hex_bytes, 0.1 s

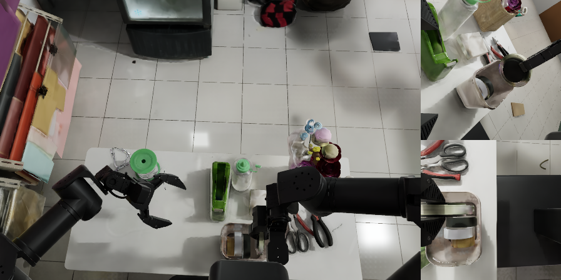R 135 1044 163, -1 99 -11, -100 -1 4, 22. L -106 1052 250, 78 62 -12, -38 32 -87, 108. Camera 1262, -1 91 41, 100 2 0

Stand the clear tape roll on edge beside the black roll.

7E38028F1800800800ED9800800800800800800000
